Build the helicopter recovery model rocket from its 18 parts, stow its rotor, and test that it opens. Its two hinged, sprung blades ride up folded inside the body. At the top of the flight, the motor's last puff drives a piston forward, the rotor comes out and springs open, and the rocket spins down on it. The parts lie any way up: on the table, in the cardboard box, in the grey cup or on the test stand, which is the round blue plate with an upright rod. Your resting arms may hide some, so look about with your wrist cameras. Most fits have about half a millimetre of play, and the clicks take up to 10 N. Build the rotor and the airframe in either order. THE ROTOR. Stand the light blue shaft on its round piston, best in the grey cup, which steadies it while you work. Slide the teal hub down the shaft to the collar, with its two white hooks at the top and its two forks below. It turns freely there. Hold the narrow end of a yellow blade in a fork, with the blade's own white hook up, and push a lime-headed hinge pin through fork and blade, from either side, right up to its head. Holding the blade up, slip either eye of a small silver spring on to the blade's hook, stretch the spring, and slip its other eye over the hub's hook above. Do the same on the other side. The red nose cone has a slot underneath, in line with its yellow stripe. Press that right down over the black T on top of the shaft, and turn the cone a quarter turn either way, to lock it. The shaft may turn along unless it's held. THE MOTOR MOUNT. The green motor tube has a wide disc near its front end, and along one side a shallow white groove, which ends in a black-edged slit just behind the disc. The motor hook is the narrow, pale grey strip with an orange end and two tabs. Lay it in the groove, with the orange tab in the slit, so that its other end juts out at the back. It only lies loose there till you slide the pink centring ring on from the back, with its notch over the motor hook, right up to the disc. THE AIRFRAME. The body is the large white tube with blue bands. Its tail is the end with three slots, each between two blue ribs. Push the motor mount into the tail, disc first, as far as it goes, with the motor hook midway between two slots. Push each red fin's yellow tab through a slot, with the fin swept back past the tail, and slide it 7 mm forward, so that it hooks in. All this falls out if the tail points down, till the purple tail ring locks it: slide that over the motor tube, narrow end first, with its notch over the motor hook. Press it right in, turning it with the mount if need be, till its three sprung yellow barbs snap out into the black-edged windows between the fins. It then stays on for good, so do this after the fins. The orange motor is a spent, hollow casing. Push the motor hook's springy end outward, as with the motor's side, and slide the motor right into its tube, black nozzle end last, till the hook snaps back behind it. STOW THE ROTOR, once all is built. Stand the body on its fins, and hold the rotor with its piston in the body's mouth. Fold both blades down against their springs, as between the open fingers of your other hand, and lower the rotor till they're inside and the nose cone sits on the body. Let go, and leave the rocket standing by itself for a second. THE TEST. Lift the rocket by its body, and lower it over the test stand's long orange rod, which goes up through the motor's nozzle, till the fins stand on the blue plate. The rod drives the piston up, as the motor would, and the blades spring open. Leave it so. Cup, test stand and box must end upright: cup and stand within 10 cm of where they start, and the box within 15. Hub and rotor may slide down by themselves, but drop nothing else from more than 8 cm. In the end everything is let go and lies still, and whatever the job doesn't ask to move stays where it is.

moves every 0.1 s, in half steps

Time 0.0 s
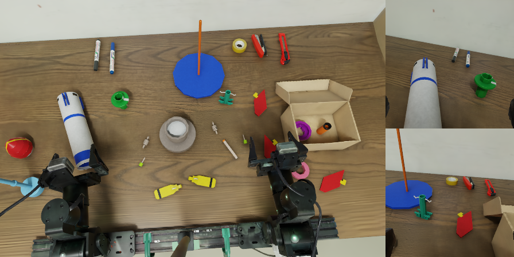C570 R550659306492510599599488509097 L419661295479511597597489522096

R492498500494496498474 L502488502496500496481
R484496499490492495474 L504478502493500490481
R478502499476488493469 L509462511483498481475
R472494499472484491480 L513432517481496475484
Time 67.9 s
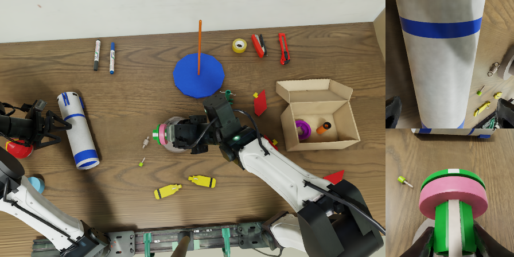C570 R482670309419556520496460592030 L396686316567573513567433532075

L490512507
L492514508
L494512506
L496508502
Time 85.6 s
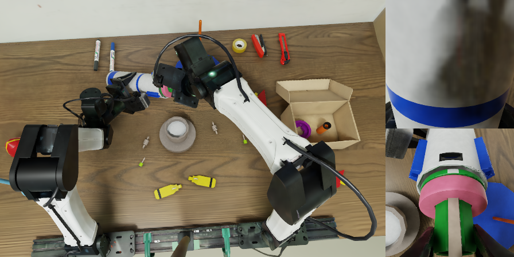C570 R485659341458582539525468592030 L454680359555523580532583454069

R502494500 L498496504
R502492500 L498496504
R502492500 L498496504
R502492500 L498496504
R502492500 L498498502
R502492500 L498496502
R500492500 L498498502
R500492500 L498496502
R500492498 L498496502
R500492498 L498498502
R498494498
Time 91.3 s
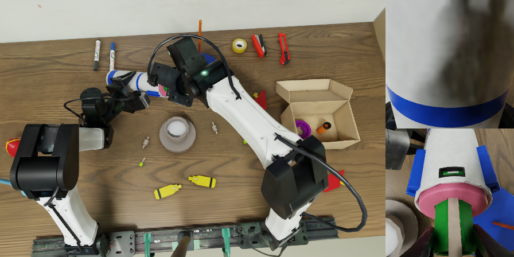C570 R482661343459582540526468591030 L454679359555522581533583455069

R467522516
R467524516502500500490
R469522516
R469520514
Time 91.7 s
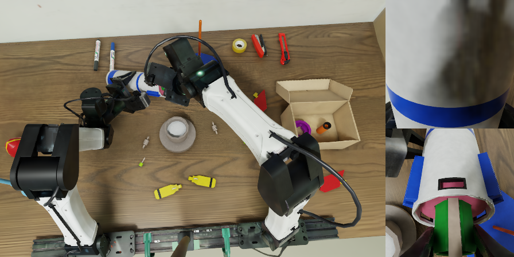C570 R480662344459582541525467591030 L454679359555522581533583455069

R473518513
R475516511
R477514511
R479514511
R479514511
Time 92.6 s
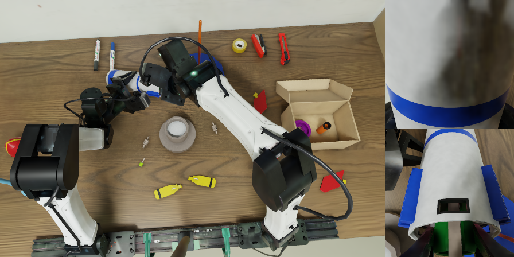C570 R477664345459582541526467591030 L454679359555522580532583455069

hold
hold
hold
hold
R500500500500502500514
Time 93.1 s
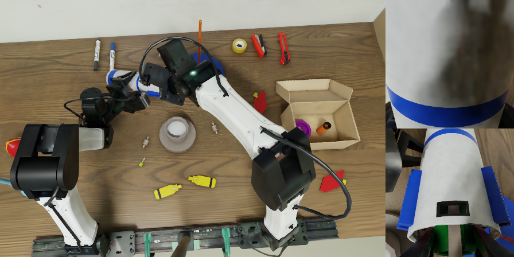C570 R476664346459582541526467591030 L454679359555522580532583455069

R500500500500502500506
hold
hold
R502502498
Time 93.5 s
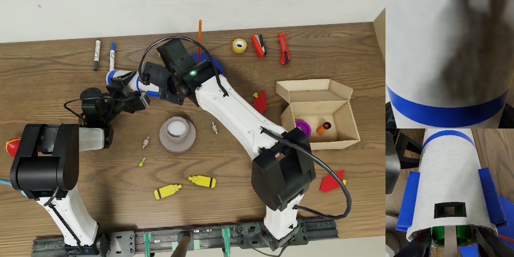C570 R476664346459581542527467590036 L454680359555522580532583455069

R502502498
R502504498
R520498493
R535494490
R541492488498498498500
R541484482
R543476480
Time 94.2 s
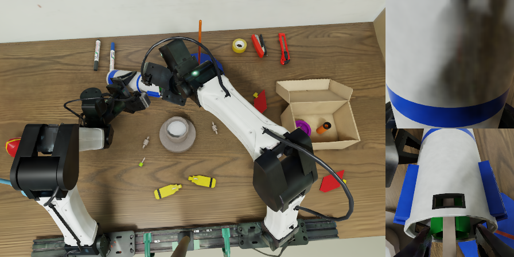C570 R478664345460582542526467591036 L454679359556522580532583455069

R541478476
R537480476
R537486476
R535488478
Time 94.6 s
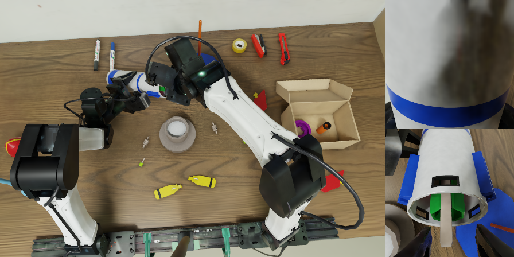C570 R481661344460581542526466590036 L454679359556522580532583455069

R529488479
R523486481
R519488483
R519486485
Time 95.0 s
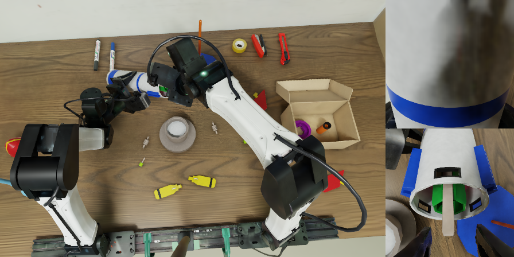C570 R482661343461582542526467591036 L454679359556522580532583455069

R517486487
R517486487
R517484487
R517484487
R515488489
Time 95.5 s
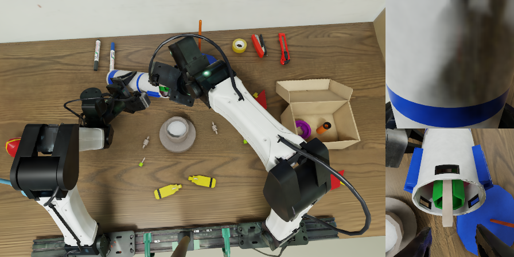C570 R483658343460581542526466591036 L454679359556522580532583455069

R510500493
R504510494
R502512496
R502508498
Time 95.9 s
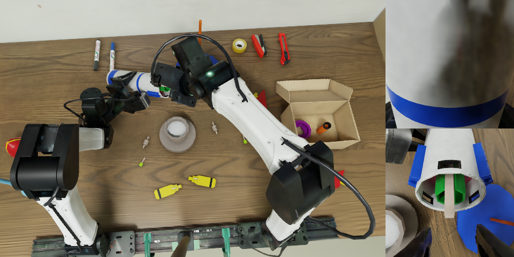C570 R484658342459581541525467591036 L454679359556522580532583455069

R502506500
hold
hold
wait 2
R518502507502510502525 L505478516504504494490
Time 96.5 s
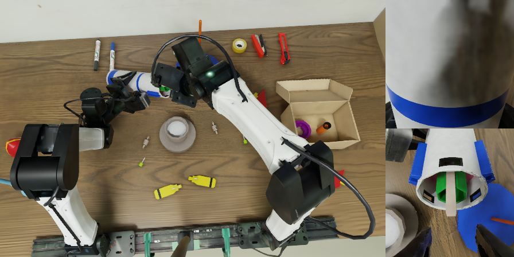C570 R485659342459582541525467591042 L454680359555522580532583455069

R535502512502520502525 L512454533511508489490
R562506511502530506521 L524436545517516481490
R578500510505538510509 L533422550521522477490
R580498504503538510500 L536428540519526477490
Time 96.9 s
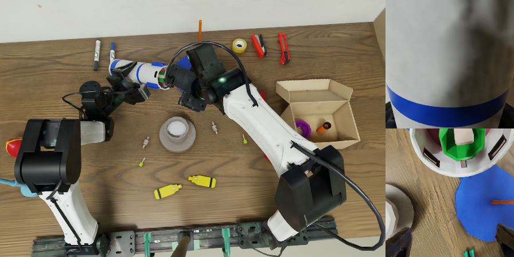C570 R494662342463581545537468587068 L456672366561511579537584460069

R580502498503540510500 L536434532517530479490
R578510494501540510500 L539436526515532481490
R579514490501540510500 L537438524515534483490
R579516488501540512500 L535440518515534485490
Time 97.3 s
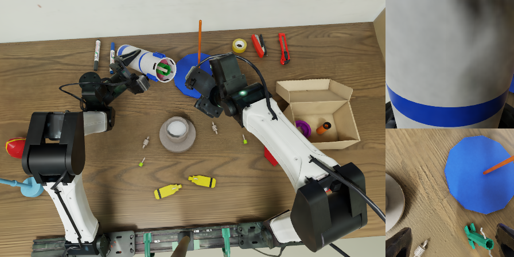C570 R507666340468579551553471579068 L461664370571498570539584462069

R579516486503540512500 L533446514513534487490
R575518484501540512500 L532454510511532489490
R575522482501540512500 L530458508511532491490
R575526482501542512500 L528460505510534493490
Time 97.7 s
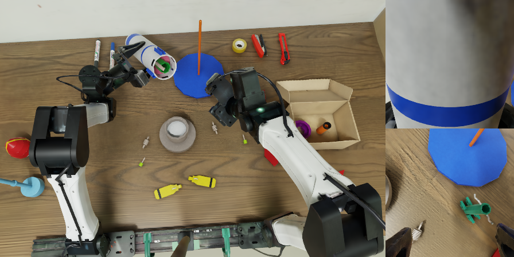C570 R520670336473577557569474568068 L466658372581489557538584462069

R571524484501540512500 L524466503508530494490
R571526492503542512500 L516482499504522496490
R576528500505546514500 L510494497502516498490
R560524501503538512500 L506496498500510500490
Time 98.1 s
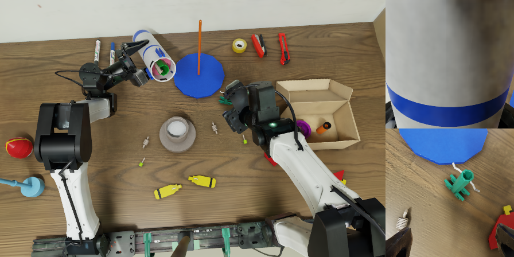C570 R531676334479575563582478553068 L469657371587486547535585460069

R558532503499540512500 L502494504
R560536509499540512500 L500488508
R558538509497538510500 L497486510
R566544507497542512500 L497486512
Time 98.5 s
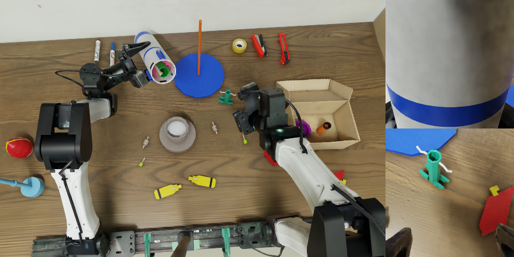C570 R540680336486573567591483537068 L469657370588487545534585459069

R572548506499546516500 L497486512
R558542501497538512500 L497490510
R554540495495536512500 L498496508
R550534499499534512500 L496500506
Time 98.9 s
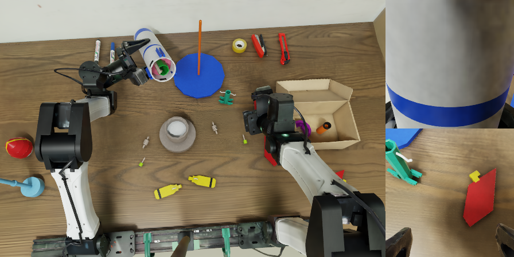C570 R549684336493571570597489520068 L469655371588486544534585460069

R554536497499536514500 L496502504
R536532496497526510500 L498502504
R528532499498522508500 L498500504
R524530505498518506500 L498498502
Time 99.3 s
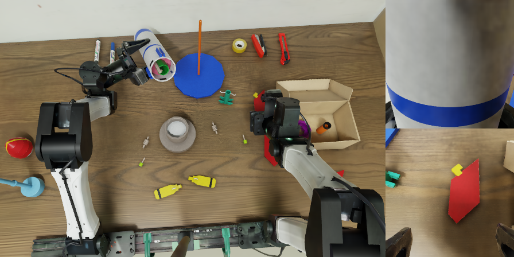C570 R555687336498570571599494509068 L469656371588486545534585459069

R526534505498518504500 L498498502
R524530503498516504500
R522528503498514502500
R520524503498512502500
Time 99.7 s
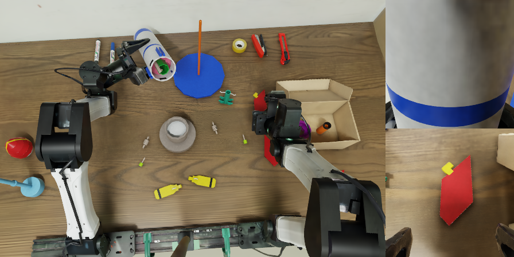C570 R558690337500570572600496504068 L469656372588486545534585460069

R512518507498508500500 L498500500
R506512508500506500500 L498502498
R501506510
R501506510
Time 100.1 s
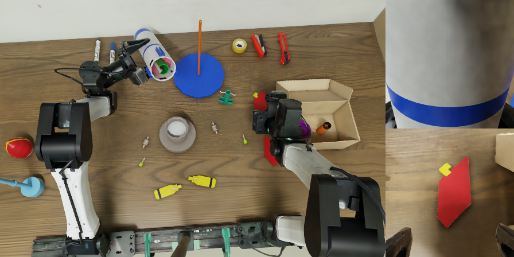C570 R558690337500569572600497503068 L469656372588486545534585460069

R502508508
R504508508
R506506508
R506506508
R504506508
R504502508 L500504498
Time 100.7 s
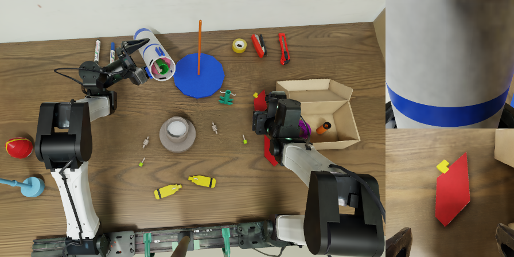C570 R559692337501570571600497501068 L469656372588486545534585460069

R504496508 L500504498
R502494508 L500504498
R500492508 L502504498
R498492508 L500504498
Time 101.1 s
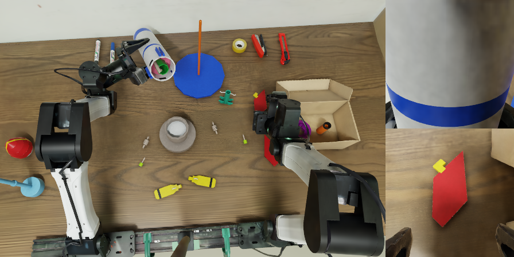C570 R559692338503570571600496500068 L469655372588486545534585460069

R498492508 L500504498
R498496504 L500504498
R498498502 L500504498
L502504498
L500504498
L500504498
L500504498
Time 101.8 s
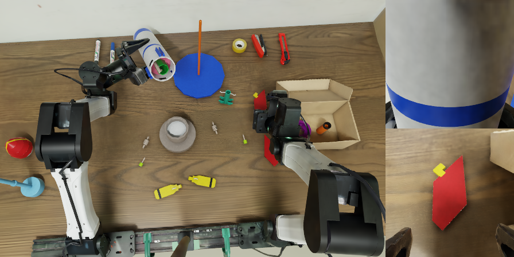C570 R559691338503570572600496500068 L469656372588486545534585460069

L500504500
L500502500
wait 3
R490500499
R482500501
R456502500
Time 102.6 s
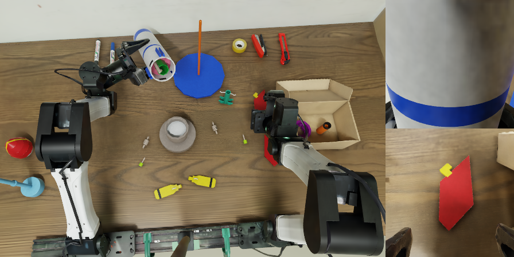C570 R556691338501570572600496502068 L469656372588486545534585460069

R436504497498504502500
R446506497498508502500
R467514514500510502500
R480524529500512500500
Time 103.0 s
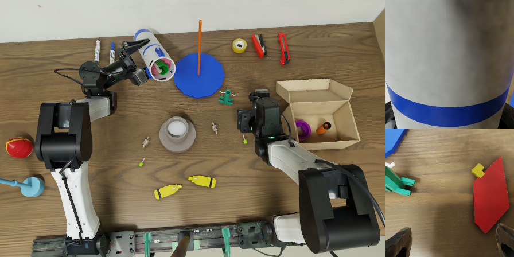C570 R546693340499570572600497504068 L469656372588486545534585460069

R516528533500508500500
R553528527
R573524520500502500500
R565518513
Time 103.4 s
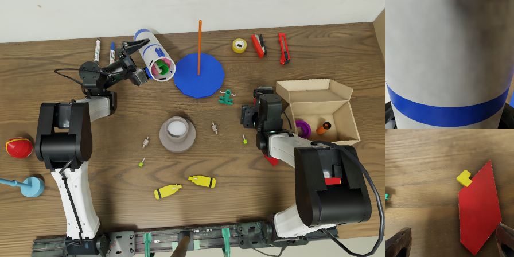C570 R553697345503570572600497499068 L469656372588486545534585460069

R545520512500494500500
R533518514502492500500
R533520512500494500500
R526518507
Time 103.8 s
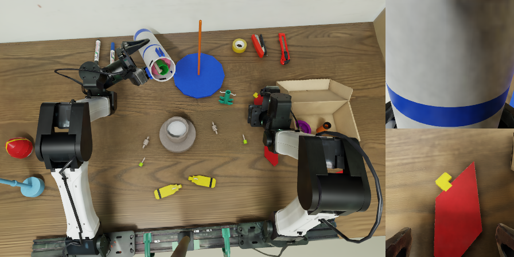C570 R558700347502569572600497501068 L469656372588486545534585460069

R514514509
R503512510
R500512508
R498512508
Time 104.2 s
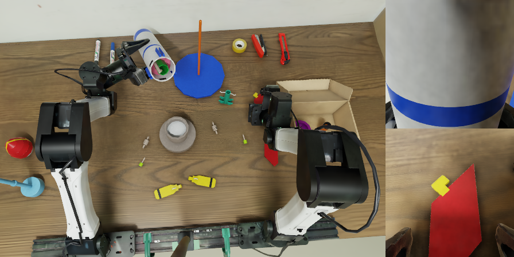C570 R558702349501569572600497502068 L469656372588486545534585460069

R500512508498498498500
R502510508500500498500
R504508508500502498500
R504508502
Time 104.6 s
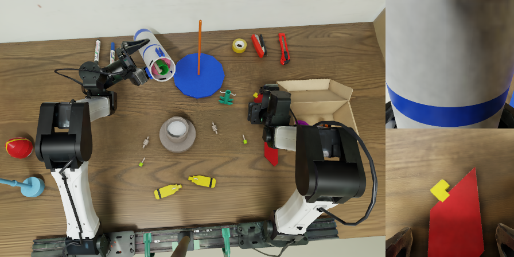C570 R558703351501569572600497502068 L469656372588486545534585460069

R502506500
R502504498
R502504498
R502502498
R502502498
R502502498
R502502498
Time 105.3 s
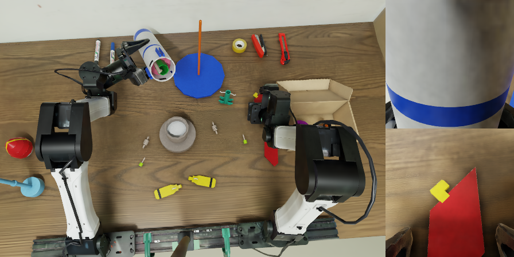C570 R558703351501569572600497501068 L469656372588486545534585460069

hold
hold
hold
hold
R500502498500500502460
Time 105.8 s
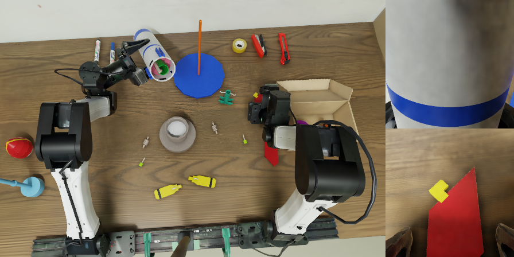C570 R558703351502569572600496501058 L469656372588486545534585460069

R500502498500500502460
R500502498500500502460
R500502498500500502460
R500502498500500500460
